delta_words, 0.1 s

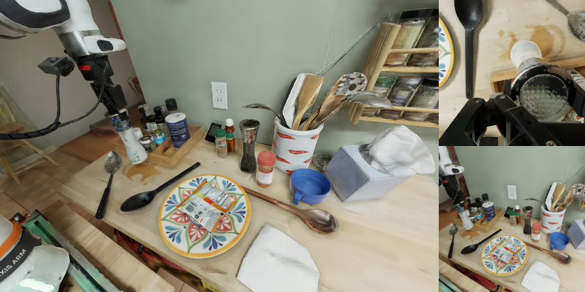R -333 207 482, 2 100 -3, -80 3 61, 64. Camera 449, -5 59 81, 100 8 0

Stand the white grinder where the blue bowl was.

R left 60 down 22 near 15 tipaway 1 cw 3 tipleft 1 close 40
